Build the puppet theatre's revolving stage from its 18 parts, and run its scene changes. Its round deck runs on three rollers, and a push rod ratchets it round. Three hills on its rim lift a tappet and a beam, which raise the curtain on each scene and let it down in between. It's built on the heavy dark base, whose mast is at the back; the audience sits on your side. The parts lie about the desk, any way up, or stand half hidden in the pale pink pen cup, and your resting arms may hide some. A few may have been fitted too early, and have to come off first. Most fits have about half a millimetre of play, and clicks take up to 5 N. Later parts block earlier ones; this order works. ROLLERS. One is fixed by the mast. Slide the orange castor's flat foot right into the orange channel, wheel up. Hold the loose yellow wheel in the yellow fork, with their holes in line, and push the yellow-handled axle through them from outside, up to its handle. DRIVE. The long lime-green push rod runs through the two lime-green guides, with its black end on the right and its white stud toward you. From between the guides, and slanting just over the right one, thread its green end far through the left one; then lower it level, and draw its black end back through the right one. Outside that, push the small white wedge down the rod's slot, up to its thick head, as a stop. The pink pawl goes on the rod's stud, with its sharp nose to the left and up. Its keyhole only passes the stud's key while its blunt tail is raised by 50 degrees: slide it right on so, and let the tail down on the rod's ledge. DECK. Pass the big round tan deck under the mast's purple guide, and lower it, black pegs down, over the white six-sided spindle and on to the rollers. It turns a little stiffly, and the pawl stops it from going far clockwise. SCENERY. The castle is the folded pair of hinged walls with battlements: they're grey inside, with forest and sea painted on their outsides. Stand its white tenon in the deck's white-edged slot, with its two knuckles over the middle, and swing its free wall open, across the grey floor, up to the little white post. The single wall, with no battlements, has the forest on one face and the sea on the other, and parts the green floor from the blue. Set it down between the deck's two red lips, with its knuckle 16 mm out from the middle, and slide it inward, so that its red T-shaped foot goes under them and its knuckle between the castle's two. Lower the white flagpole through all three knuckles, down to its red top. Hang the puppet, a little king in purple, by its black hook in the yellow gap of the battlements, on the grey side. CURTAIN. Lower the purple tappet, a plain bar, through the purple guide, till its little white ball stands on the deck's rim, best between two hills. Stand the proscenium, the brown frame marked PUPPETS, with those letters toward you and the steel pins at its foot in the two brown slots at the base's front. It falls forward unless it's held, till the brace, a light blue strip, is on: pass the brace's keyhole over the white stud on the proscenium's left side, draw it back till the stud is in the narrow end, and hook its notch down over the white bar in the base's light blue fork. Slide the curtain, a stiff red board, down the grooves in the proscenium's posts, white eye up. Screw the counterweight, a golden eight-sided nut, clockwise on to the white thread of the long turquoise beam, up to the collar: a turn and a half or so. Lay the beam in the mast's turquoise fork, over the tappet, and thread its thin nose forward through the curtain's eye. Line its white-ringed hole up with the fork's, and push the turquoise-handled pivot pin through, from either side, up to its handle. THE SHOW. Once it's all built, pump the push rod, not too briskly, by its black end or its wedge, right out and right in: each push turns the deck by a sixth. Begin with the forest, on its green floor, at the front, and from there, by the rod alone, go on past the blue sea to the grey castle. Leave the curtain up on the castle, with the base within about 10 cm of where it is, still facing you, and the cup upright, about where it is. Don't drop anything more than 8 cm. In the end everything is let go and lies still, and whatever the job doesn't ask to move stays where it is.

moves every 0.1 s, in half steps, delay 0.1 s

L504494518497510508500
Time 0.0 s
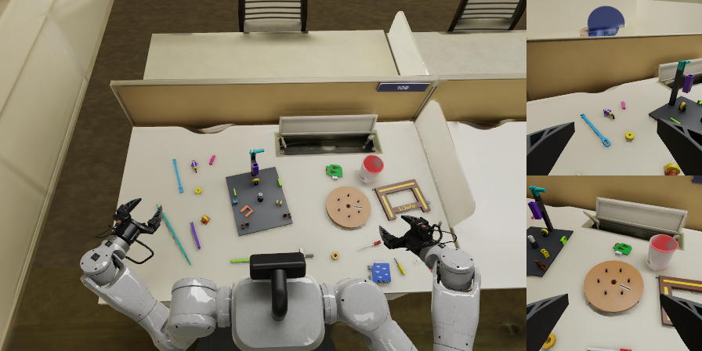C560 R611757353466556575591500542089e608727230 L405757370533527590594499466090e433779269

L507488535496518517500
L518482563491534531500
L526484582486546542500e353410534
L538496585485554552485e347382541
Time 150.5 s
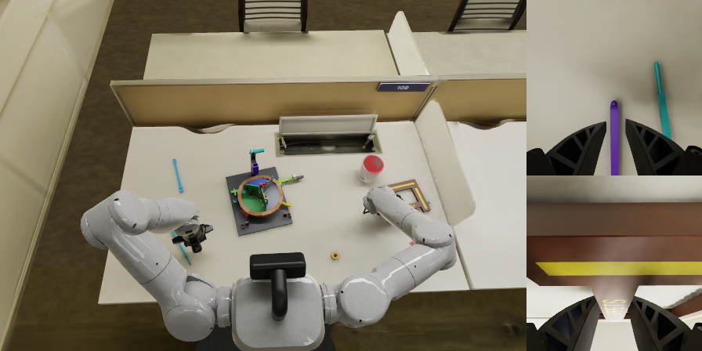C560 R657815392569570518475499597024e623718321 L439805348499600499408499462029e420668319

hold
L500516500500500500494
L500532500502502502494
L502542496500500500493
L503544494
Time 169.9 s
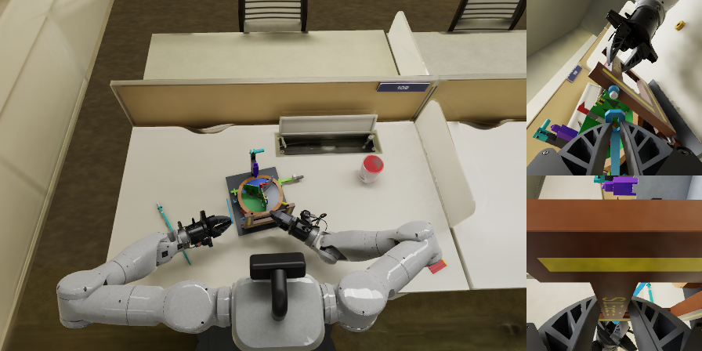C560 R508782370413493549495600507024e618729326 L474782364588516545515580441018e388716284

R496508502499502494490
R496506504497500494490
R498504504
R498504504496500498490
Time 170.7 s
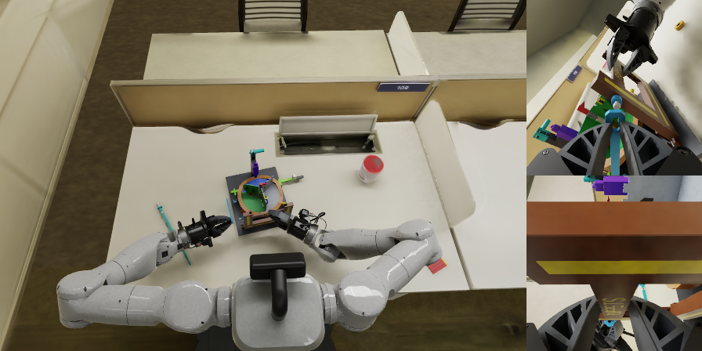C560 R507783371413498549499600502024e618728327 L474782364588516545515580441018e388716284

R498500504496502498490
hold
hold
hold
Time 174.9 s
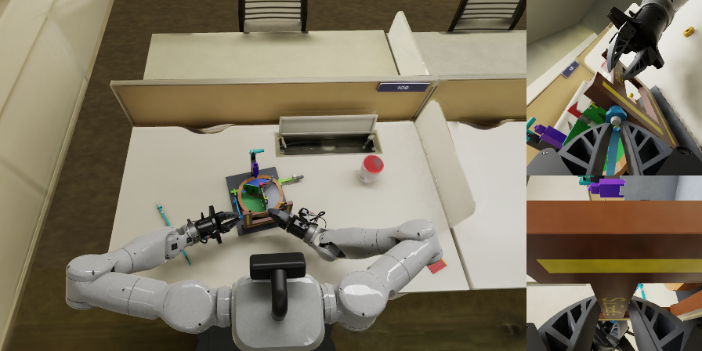C560 R507783372413500550500600500024e618727327 L482784369588518543519571432018e389716295

hold
hold
hold
L500502500496500500490
L498502502492498501490
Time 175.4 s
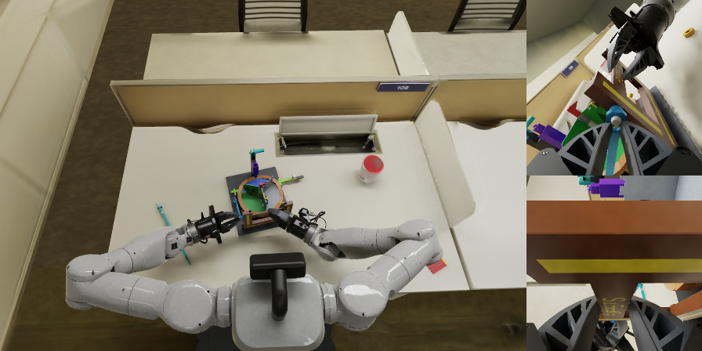C560 R507783372413500550500600500024e618727327 L482784369588518543519570431018e389716295

L498502502492498499490
L498502502492500499490
L498502500492500499490
L498502500492500499490
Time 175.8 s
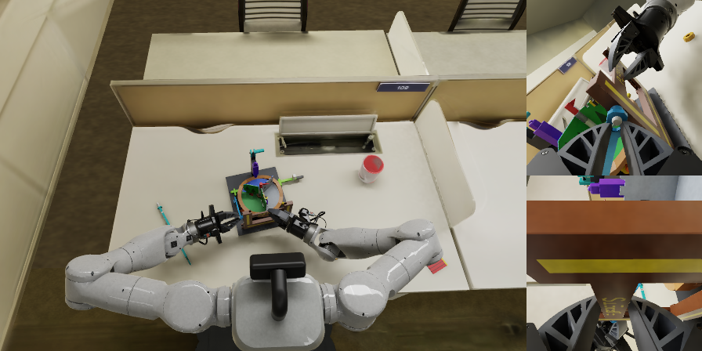C560 R507783372413500550500600500024e618727327 L482784369589520542520566427018e389715295

L498502502
L498502502
L498504500
L498504500
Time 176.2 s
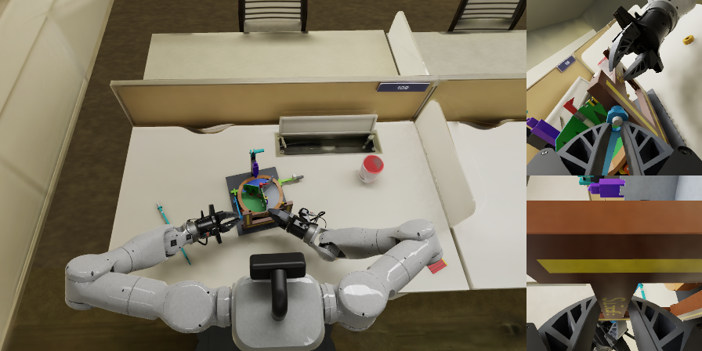C560 R507783372413500550500600500024e618727327 L482784369589520541520564426019e389715295

L498504502
L498502502
L498502500
L498502500
L500504500
L500502500
L498502500504500502490
L498502500508500503490
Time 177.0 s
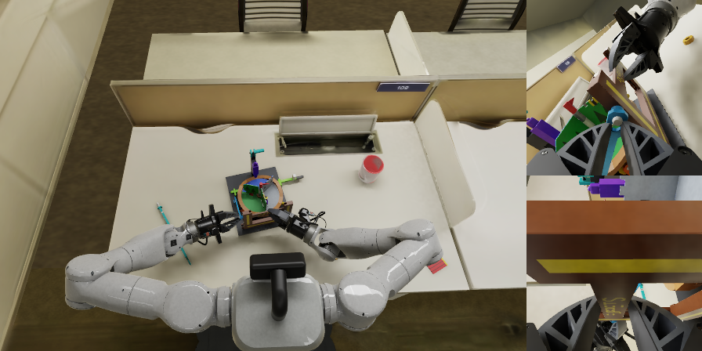C560 R507783372413500550500600500024e618727327 L482784369589520541520565426019e389715295

L498502500512500503490
L500502502514500503490
L498502500512500503490
L498502500513500505490
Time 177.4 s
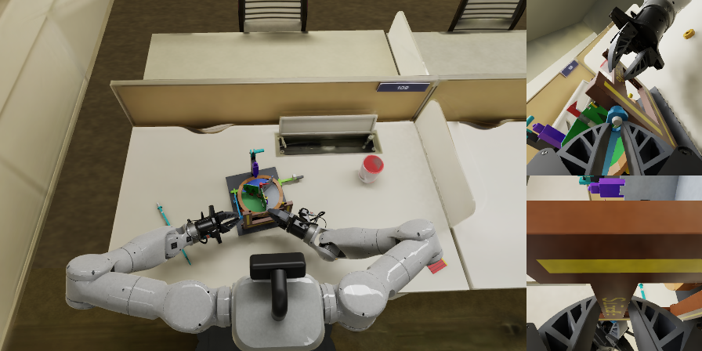C560 R506783372413500550500600500024e618727327 L482784369589517543519572433019e389716295

L498502500513500505490
L498502500512500503490
L498502500510500503490
L498502500509498505490
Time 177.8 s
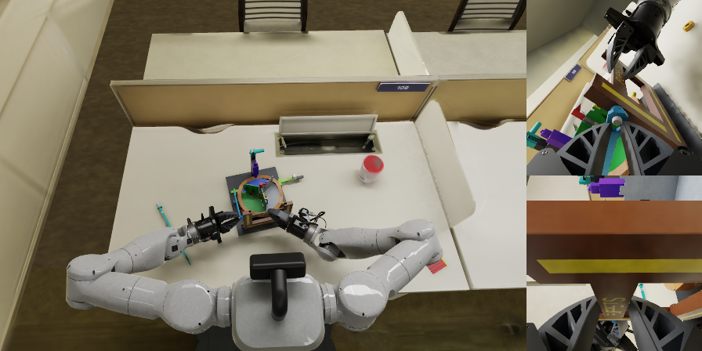C560 R506783372413500550500600500024e618727327 L481784369588515544517578439019e389716295

L498502500504498504490
hold
hold
hold
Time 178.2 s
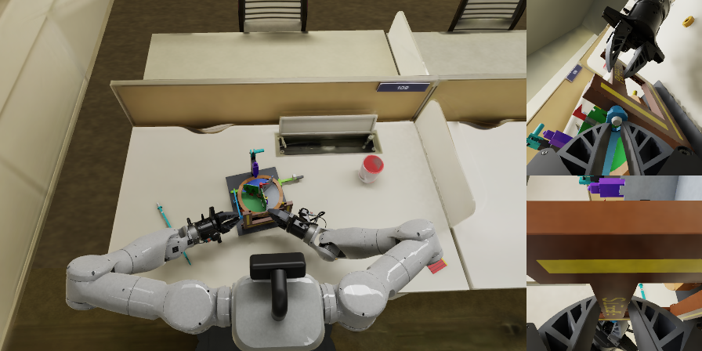C560 R506783372413500550500600500024e618727327 L481784369588516545516579441019e389716295

L498502500496500500490
L500502500492500499490
L500502500492498497490
L500502500490498497490
L498502500488498497490
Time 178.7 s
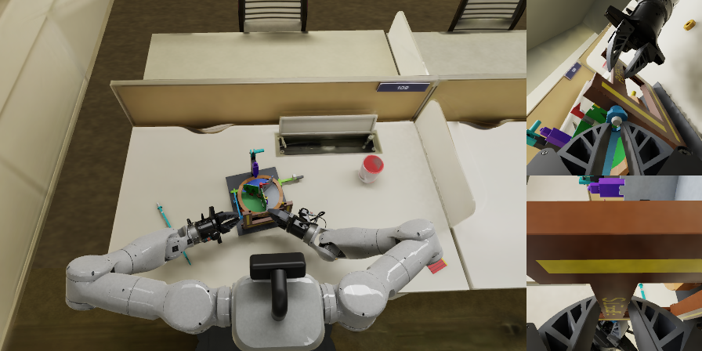C560 R506783372413500550500600500024e618727327 L481784369588517545519574436018e389716294

L498500500490500499490
L498500500490500499490
L498500502490498497490
hold
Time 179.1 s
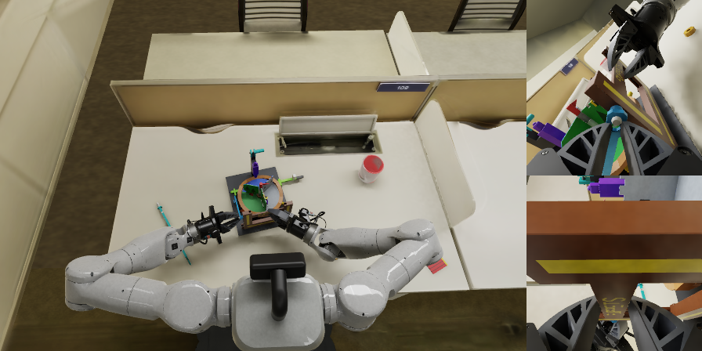C560 R506783372413500550500600500024e618727327 L481784369588519544520569430018e389716294

hold
hold
hold
L498500502500500502490
L498502502
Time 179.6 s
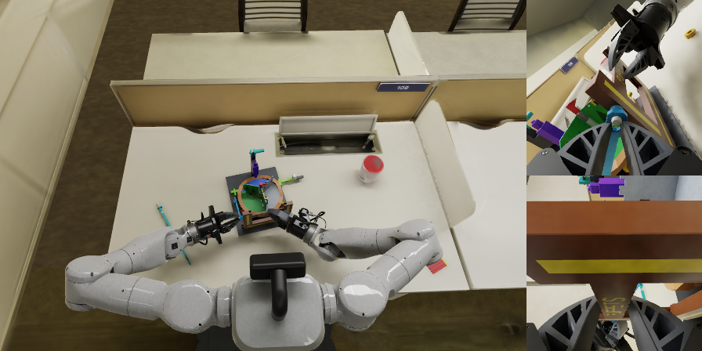C560 R506783372413500550500600500024e618727327 L481784369588519544520568430018e389715294

L498502502496500502490
L500502500494500501490
hold
hold
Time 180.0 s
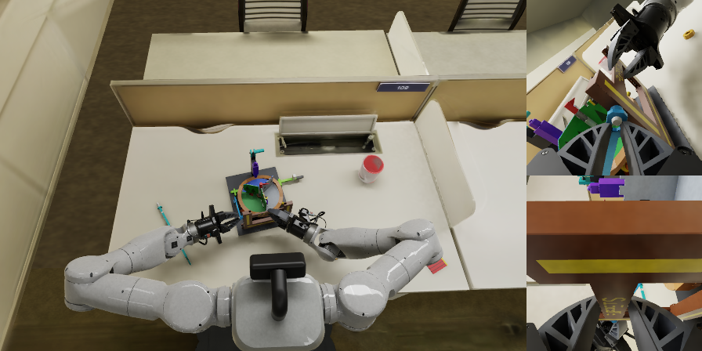C560 R506783372413500550500600499024e618727327 L481784369588521543520567428018e389715294

hold
hold
L498500500502500502490
L500498500506500503490
L500496496508498503490
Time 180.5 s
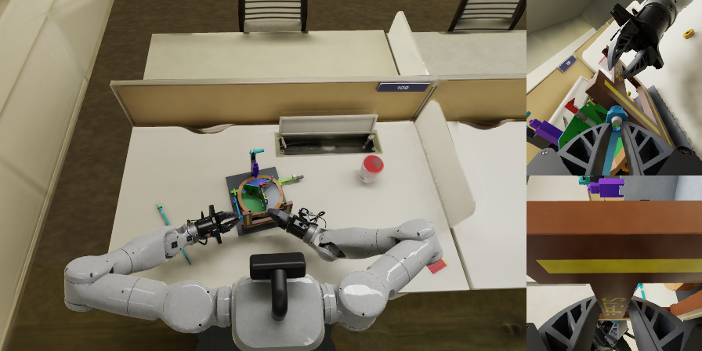C560 R506783372413500550500600499024e618727327 L481784369588521544519568430018e389715293

L501492494506500503490
L503492494500500500490
L503492494496502498490
L503494494494502497490
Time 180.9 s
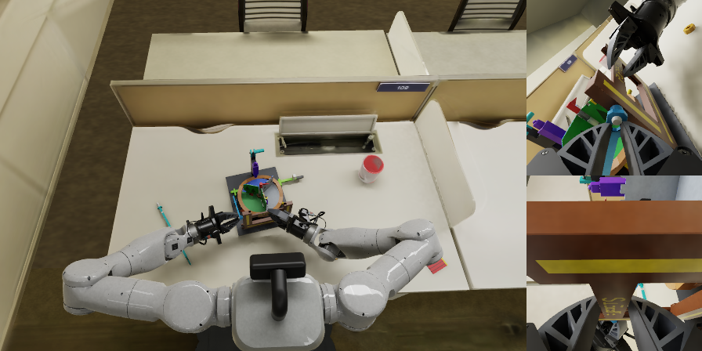C560 R506783371413500550500600500024e618727327 L481784368587522545519569430018e389715292

L504494496494502497490
L504496496494502497490
L503496494494502497490
L503496494
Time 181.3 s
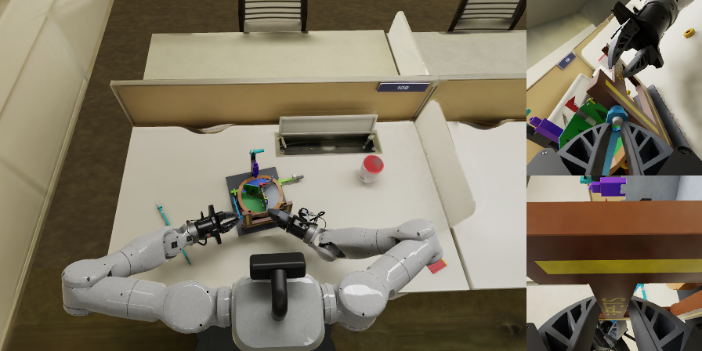C560 R506783372413500550499600500024e618727327 L481784368587523544520565427019e388715291

L503496494
L505496493
L505496493
L503496494
L503496494
L503498494
L503498494
L503496494
L503496494
L503498494
L503498494
L503496494
L504498498
L504502500
hold
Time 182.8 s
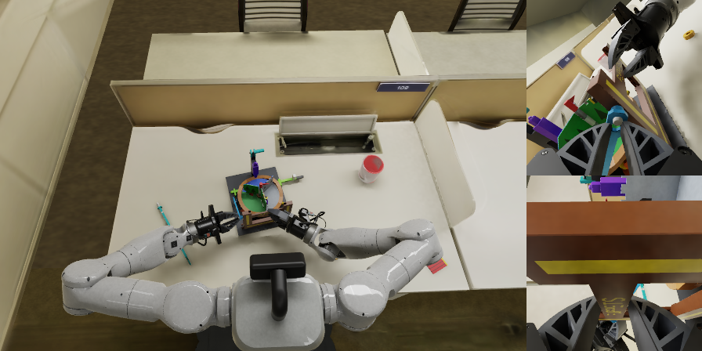C560 R506783372413500550500600500024e618727327 L481784368587523543520565426019e389715292

L502500498498502498490
hold
L502500498496502498490
hold
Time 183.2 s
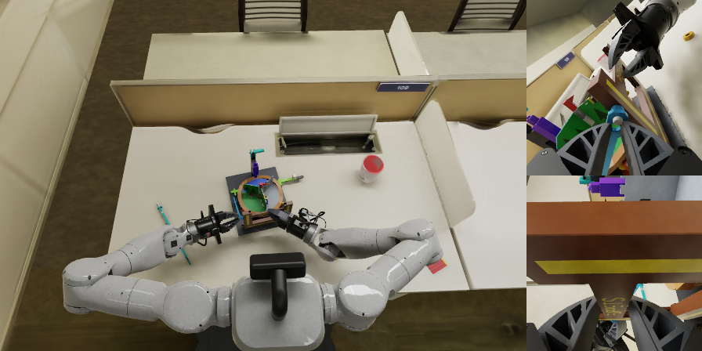C560 R506783372413500550500600500024e618727327 L481784368588523543520563425019e389715292

hold
hold
hold
L502500500500502498490
hold
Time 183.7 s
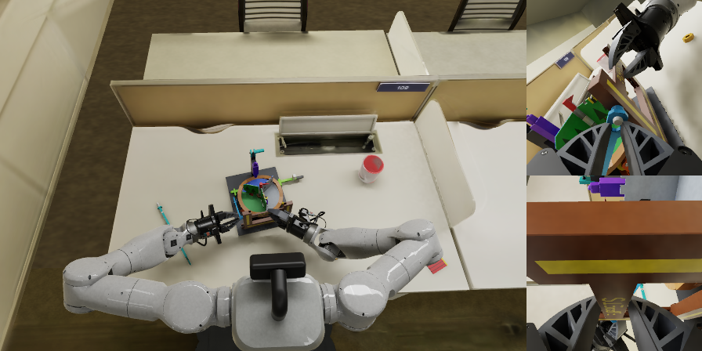C560 R506783372413500550500600500024e618727327 L481784368588522542520563425019e389715293

L500500500500502496490
L500502500
L500502500498502498490
L500502500496502498490
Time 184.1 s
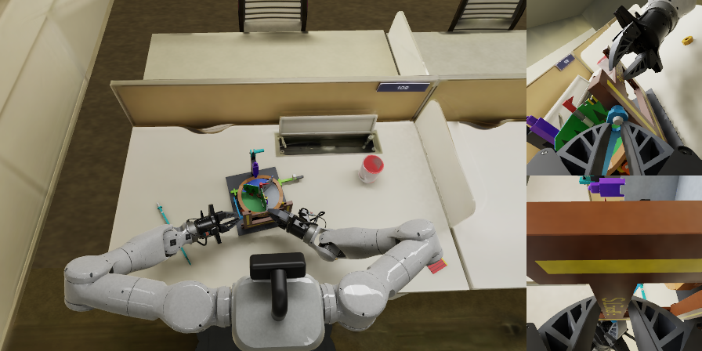C560 R506783372413500550500600500024e618727327 L481784368589521541520562424019e389715294

hold
hold
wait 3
L500502500498502498490
hold
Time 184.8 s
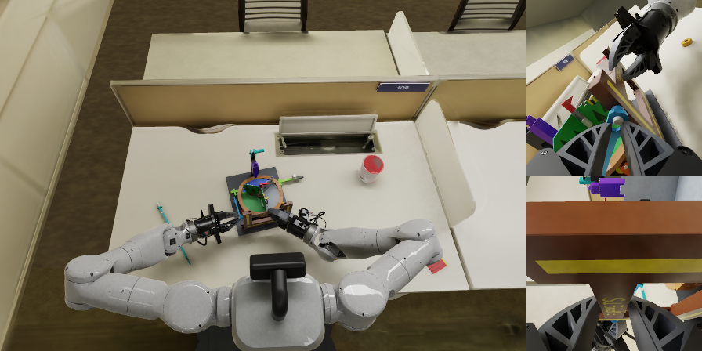C560 R506783372413500550500600500024e618727327 L481784368589521540520561423019e389715295

L500502500496502498490
hold
L500502500496500498490
hold
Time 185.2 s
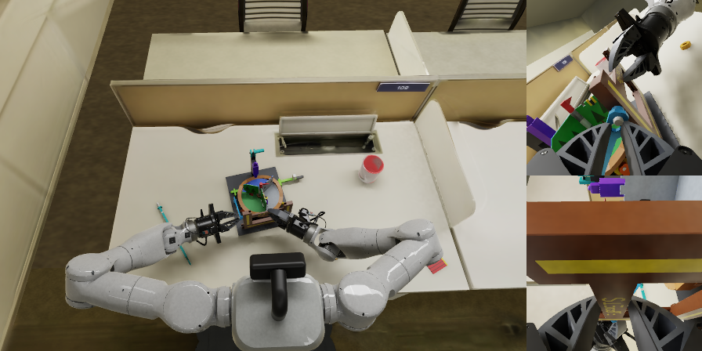C560 R506783372413500550500600499024e618727327 L481784368590521539520559422019e389715295

hold
hold
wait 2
L500502500502502500490
hold
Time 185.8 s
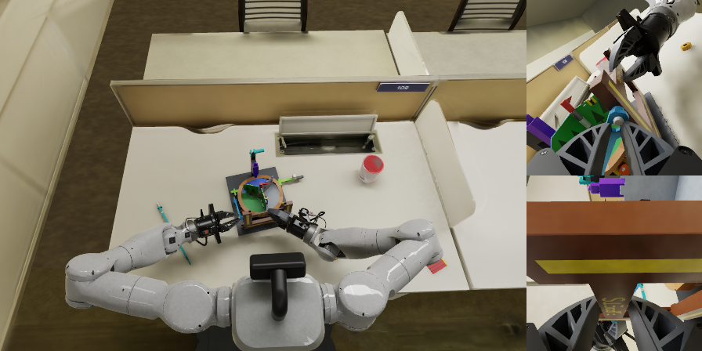C560 R506783372413500550500600499024e618727327 L481784368590520539520559422019e389715296

L500500500502500498490
L500500500504500498490
hold
hold
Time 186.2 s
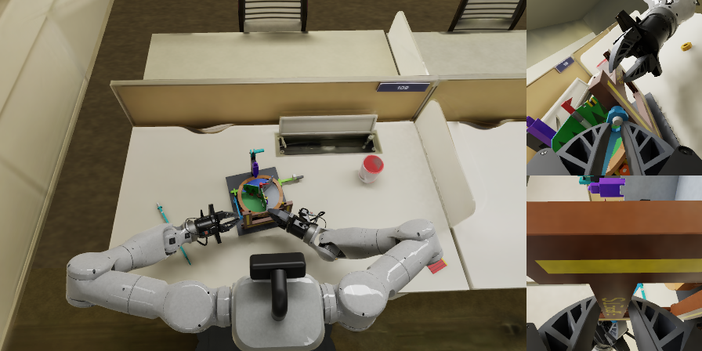C560 R506783372413500550500600499024e618727327 L481784368590519539521560423019e389715296

hold
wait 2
L500500500500500498490
L500500502496500498490
L500502502494500499490
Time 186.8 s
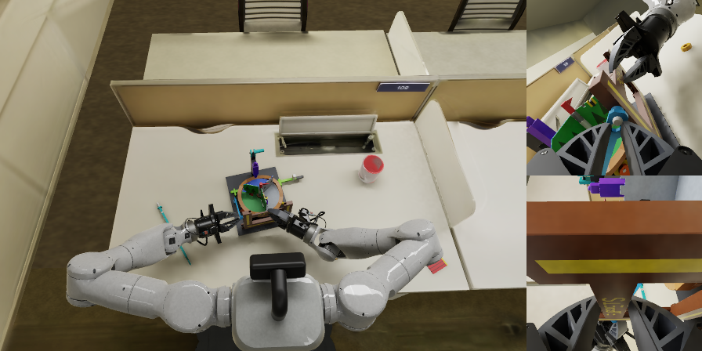C560 R506783372413500550500600499024e618727327 L481784368590519538521558422019e390715296

L500500502494500499490
L500500502494498499490
L500502500494498499490
L500502500494500499490
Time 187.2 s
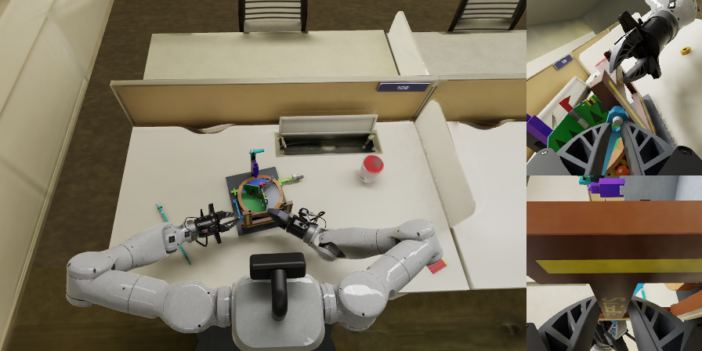C560 R506783372413500550500600499024e618727327 L481784368590520538522554419019e390715297

L500502500494500499490
hold
hold
hold
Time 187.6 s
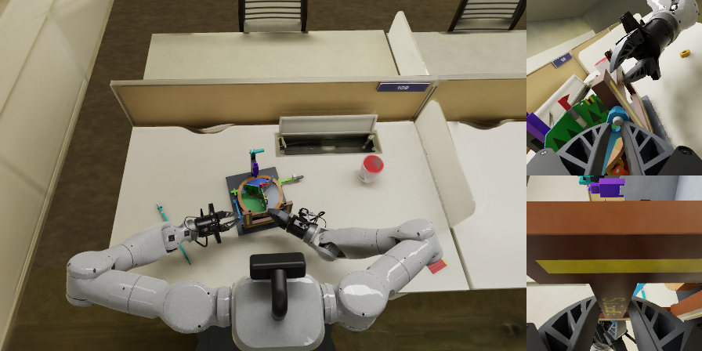C560 R506783372413500550500600499024e618727327 L481784368591520537522552418019e390715297

hold
R500500498500498500516 L500502500500500500516
R500500498500498500516 L500502500500500500516
R498498498502500500513 L500500502500500498513
R493496495 L502494502
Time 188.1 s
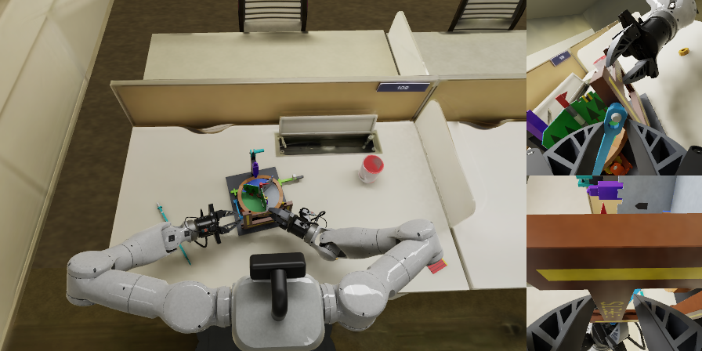C560 R507783372414501551501600500038e618727327 L481785368591521537522552417033e390715297

R493496495 L500494502
R496498496 L500496502
R498498496 L500496502
hold
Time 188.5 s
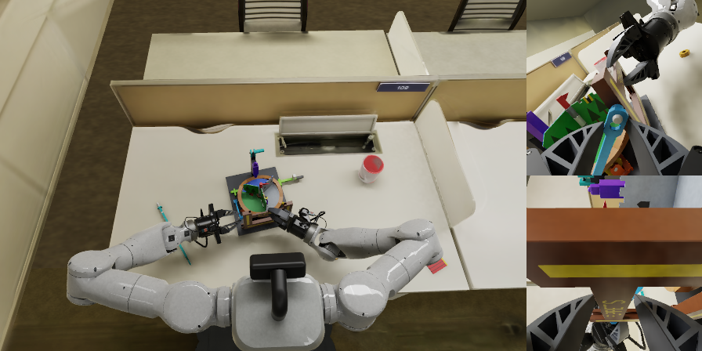C560 R507783372413500550500600500039e618727326 L481785368591520537522552417034e390715297

hold
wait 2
R517500490 L483496494
R534500481 L468492485
R564506476500498498500 L474476484499500506500
